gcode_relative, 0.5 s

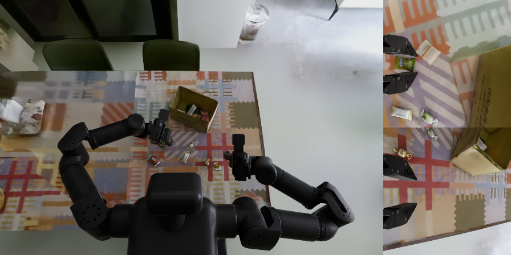R 288 -273 141, 42 -6 -90, -2 -100 5, 48. L 377 76 52, 1 0 -100, -28 -96 -1, 31. Camera 30 -44 1237, 34 -2 -94, -2 -100 1

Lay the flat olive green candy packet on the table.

T1 G91 G1 X0.0 Y0.0 Z0.0 A0.0 B0.0 C0.0 S49.1
T2 G91 G1 X-19.5 Y-6.4 Z-35.9 A0.0 B0.0 C-0.2 S27.5
